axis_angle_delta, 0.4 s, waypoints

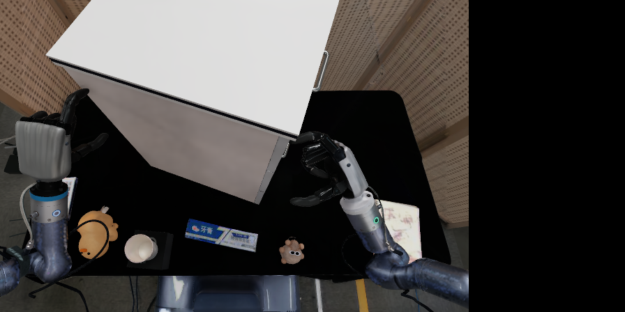R 350 -138 483, -34 87 36, 83 9 55, 94, tips -12 80 135, -17 158 142, -21 85 84, -35 80 71, -51 87 61. L 476 239 454, 81 -43 -40, 43 -1 90, 90, tips -18 83 133, -12 158 137, 6 84 83, 22 84 71, 39 90 64. Camera 218 -34 886, 38 -1 -93, 0 -100 1

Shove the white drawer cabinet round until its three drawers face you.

right position: -0.9 2.2 -0.1; rotation: 0.07 0.42 0.91 1.8; gripper: 9.5; thumb: 0.0 0.0 0.0
left position: 0.8 0.7 -0.1; rotation: 0.37 0.43 -0.82 1.2; gripper: 9.5; index: 0.0 0.0 0.0
